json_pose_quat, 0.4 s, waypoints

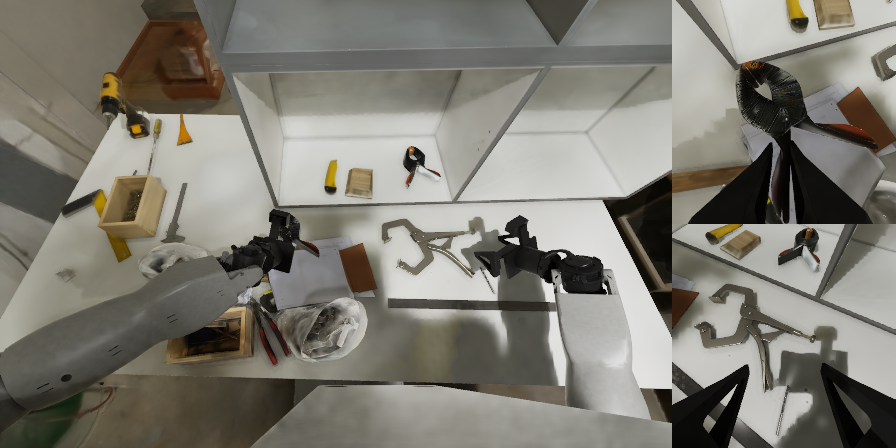R 448 -356 114, 61 35 -71, 50 -87 0, 85. L 443 196 123, 53 -16 -83, -28 -96 0, 20. Base. Head 0 62. Camera 159 60 797, 47 0 -88, 0 -100 0
{"right": {"position": [0.448, -0.356, 0.114], "rotation": [0.098, -0.894, -0.239, -0.365], "gripper": 0.085}, "left": {"position": [0.443, 0.196, 0.123], "rotation": [0.042, 0.948, -0.134, 0.285], "gripper": 0.020}, "base": [0.000, 0.000, 0.000], "head": [-0.001, 1.084]}

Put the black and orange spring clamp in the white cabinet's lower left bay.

{"right": {"gripper": 0.086}, "left": {"position": [0.469, 0.053, 0.105], "rotation": [0.055, 0.942, -0.178, 0.280], "gripper": 0.000}}
